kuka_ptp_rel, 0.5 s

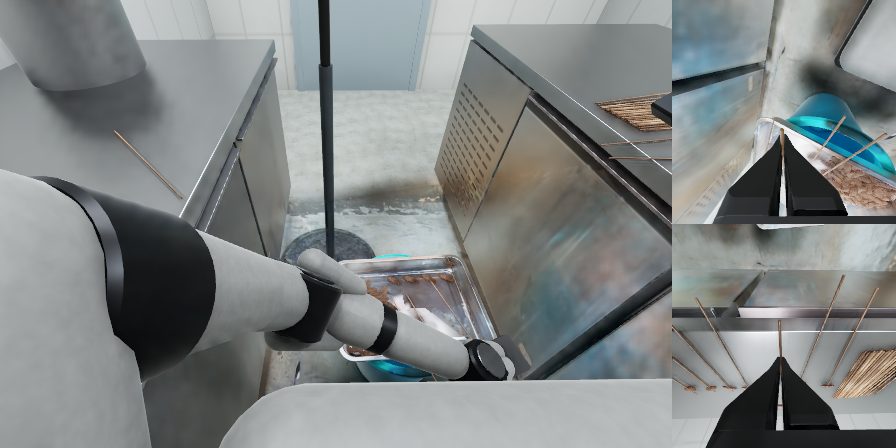R joints -98 70 -88 -71 -2 -7 -80, 447 -504 859, 1 -26 -97, 100 -1 2, 2. L joints -32 -17 -109 -67 -43 32 -39, 290 -262 443, 25 -35 -91, -27 87 -41, 1. Torso joints 373. Base. Camera 68 59 1094, 70 -1 -71, -1 -100 0

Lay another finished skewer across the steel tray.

R: PTP_REL {A1 -0.19, A2 0.00, A3 0.00, A4 0.21, A5 0.14, A6 -0.79, A7 -0.36}
R: GRIP(0.0)
L: PTP_REL {A1 -0.10, A2 0.44, A3 0.00, A4 -2.02, A5 0.02, A6 1.15, A7 -1.04}
L: GRIP(0.0)
